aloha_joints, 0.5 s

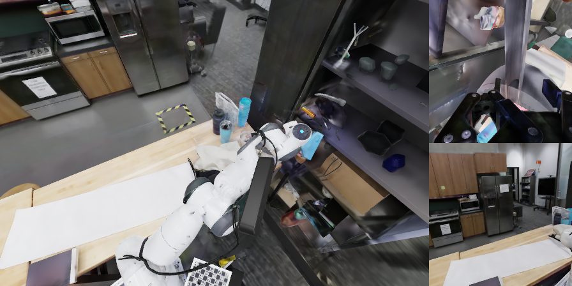R joints -89 56 -1 -48 13 132 -114, 39 -902 258, 16 -46 -87, -27 83 -49, 60. Camera -149 -203 1116, 45 -35 -82, -62 -78 0
[-1.555, 0.975, -0.011, -0.843, 0.221, 2.296, -1.991, 0.73]

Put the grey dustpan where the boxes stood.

[-1.537, 1.152, -0.064, -0.567, 0.253, 2.212, -1.966, 0.73]
